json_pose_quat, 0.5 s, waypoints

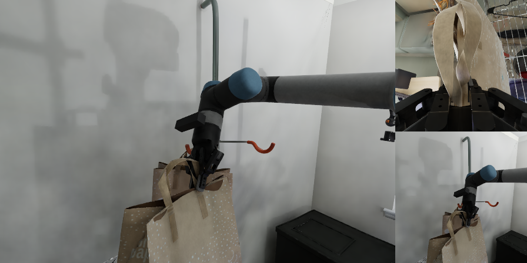R 436 227 368, -31 53 -79, 94 3 -34, 17. Camera 44 609 596, 71 -68 -17, -69 -72 1
{"arm": {"position": [0.436, 0.227, 0.368], "rotation": [0.317, -0.691, -0.645, -0.073], "gripper": 0.017}}

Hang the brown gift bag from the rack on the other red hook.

{"arm": {"position": [0.417, 0.121, 0.378], "rotation": [0.318, -0.691, -0.645, -0.072], "gripper": 0.000}}
